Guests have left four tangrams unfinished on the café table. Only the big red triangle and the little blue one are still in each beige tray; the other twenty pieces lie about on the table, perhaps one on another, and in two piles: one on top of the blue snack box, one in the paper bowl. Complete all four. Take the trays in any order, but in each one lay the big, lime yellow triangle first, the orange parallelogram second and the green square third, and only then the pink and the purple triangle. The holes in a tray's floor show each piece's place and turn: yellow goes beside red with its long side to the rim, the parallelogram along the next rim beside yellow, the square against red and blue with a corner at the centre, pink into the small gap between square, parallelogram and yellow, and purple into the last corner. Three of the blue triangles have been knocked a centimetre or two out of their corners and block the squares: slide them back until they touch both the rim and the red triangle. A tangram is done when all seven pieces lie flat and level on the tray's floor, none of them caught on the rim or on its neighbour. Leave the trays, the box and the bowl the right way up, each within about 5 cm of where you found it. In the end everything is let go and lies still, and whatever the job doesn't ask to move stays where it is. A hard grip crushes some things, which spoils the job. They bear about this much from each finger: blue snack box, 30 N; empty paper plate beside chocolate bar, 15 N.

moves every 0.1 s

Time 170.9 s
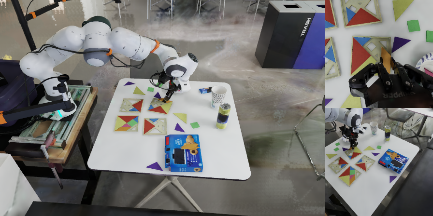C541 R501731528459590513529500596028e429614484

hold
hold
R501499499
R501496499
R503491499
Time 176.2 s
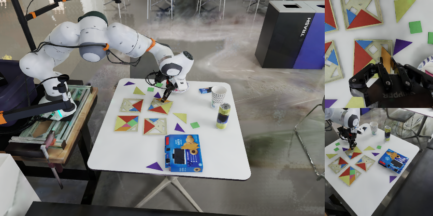C541 R499730527463592511530500595028e426608483

hold
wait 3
R500503500
R501504500499501499500
R501504500
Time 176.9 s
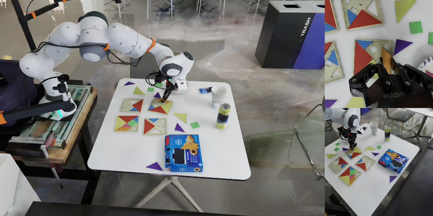C541 R498731527462592511530500595028e426608483

R503503500
R505503501
R507503501
R509503502
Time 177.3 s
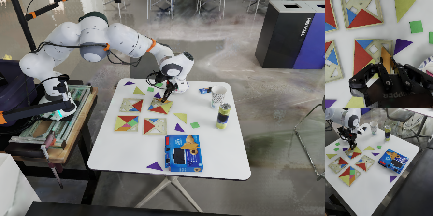C541 R499731527463592511530501595028e426609484

R510503502
R510502501
R509502500
R506502499
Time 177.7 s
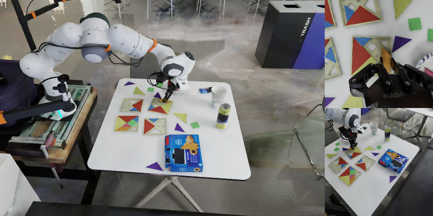C541 R501731528463592511530500595028e427610484

R504502499
R502501499
R502501499
hold
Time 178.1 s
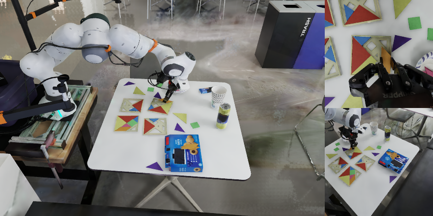C541 R502731528463592512530500595028e427611485

hold
hold
hold
hold
R500501499499500499508
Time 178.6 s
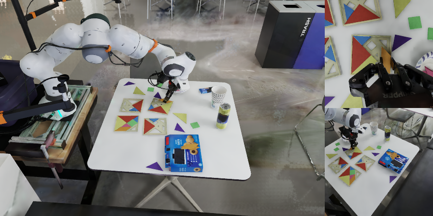C541 R502732528463592511530500595028e427611485

R500500499500500499508
R500500500500500500507
hold
hold
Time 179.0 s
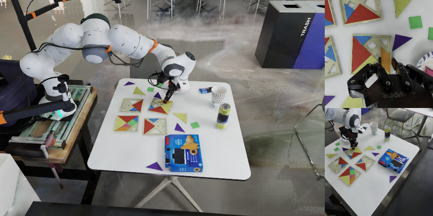C541 R502732527464593511530501595036e427611485

hold
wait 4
R500493502500500499525
R501485503500500499525
R497477519499501496523
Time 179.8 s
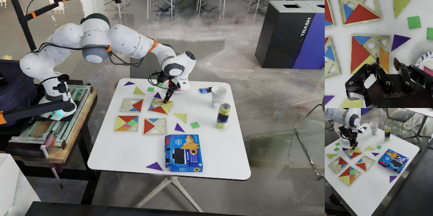C541 R503731529464593511530500595051e427610485

R492470532497502493514
R484473551495503488505
R477480563492503484500
R470489570491503482500
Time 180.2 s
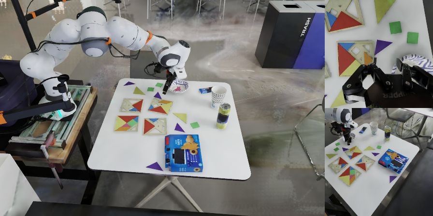C541 R502725546474596510534499594061e425604490

R467494571490503482500
R467502568491503482500
R470508564492504481500e482472551
R477520544493504484500e489483545
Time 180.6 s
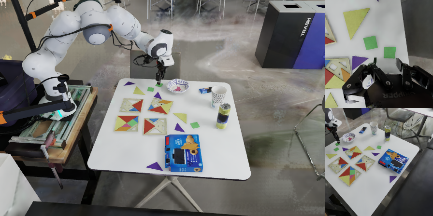C541 R494726571491600503537500593061e423598502

R482529527495503488500
R490527507497502492500
R497523495499501495500
R501514491
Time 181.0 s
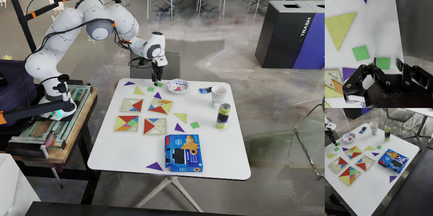C541 R490734577498600499538502592061e423598511

R501508493501499498500
R499503496
R498500499
R498500499
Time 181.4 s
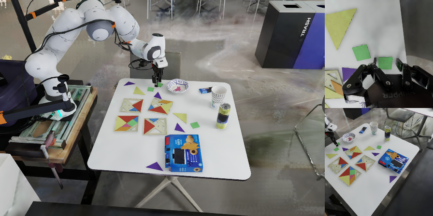C541 R491736576499600499538501592061e423599511

R498500499
R497500498
R497500497
R498499496
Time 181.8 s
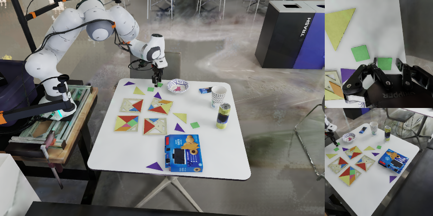C541 R491736576500600500538500592061e423599510

R498498496
R498498496
R499498497
R499498498
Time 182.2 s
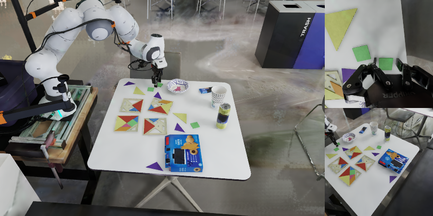C541 R490736575500600500538500593061e423599510

hold
hold
hold
hold
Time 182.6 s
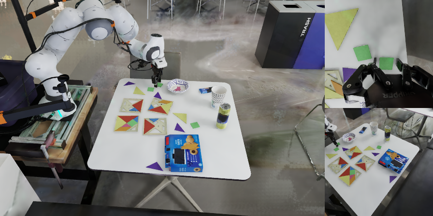C541 R490735575500600500537500593061e423598510

hold
hold
hold
R500501501500500500478
R500501501500500500478
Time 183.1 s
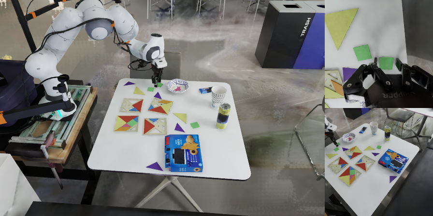C541 R490735575500600500537500593054e423598510

R500501501500500500480
R500501501500500500490
R499502501
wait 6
R501494500
R502487500
R501473487502506502500
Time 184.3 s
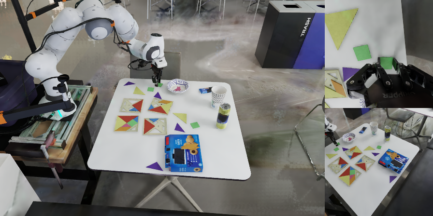C541 R490735575500600500538500593041e422597510

R500460473504511503500
R498460448507520506500
R493466427509525508500
R489477414510529510500
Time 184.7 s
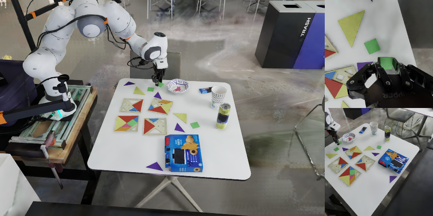C541 R492727562495600508556496582041e418592501

R487486412511531511500
R487492417511531512500
R487494422511531512500e479489459
R488501437510526511500e486496467
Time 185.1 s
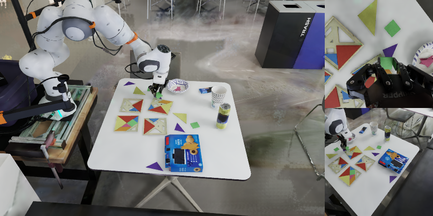C541 R490727534488597522581497559041e412588487

R489507449508522511500
R491510470505513508500
R494512489503507505500
R497508502502501503500
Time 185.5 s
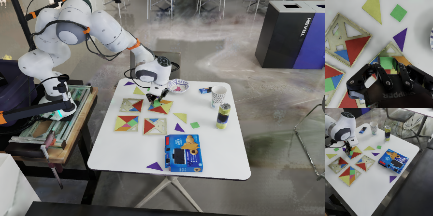C541 R487731522485595528589500546041e411589481

R499503507
R502499505
R504497503
R504496502
